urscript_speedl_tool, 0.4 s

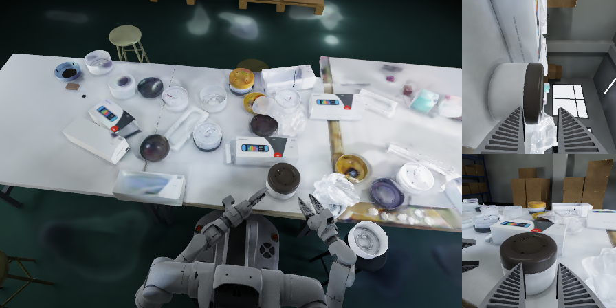R 386 1245 526, -26 34 90, 96 1 28, 51. L 194 1284 573, 76 9 65, 7 -100 6, 53. Camera 1411, 2 85 53, 100 -2 0

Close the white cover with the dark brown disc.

halt
